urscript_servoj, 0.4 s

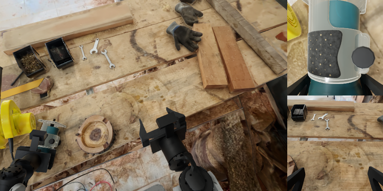R joints 31 -3 -3 126 -3 -27 1, 442 -251 217, 93 0 -37, 0 -100 1, 89. L joints 30 46 -70 -98 64 44 -38, 533 173 44, 52 2 -85, -47 -83 -30, 71. Camera 324 -163 678, 39 -17 -90, -39 -92 0
servoj([0.5469, -0.0581, -0.0601, 2.2056, -0.0587, -0.4685, 0.0213]) # right
rq_move(3) # right
servoj([0.5254, 0.7951, -1.2248, -1.7029, 1.1158, 0.7672, -0.6706]) # left
rq_move(53) # left

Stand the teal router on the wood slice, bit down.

servoj([0.6245, 0.8675, -1.3347, -1.8552, 0.9953, 0.7159, -0.5941]) # left
rq_move(169) # left
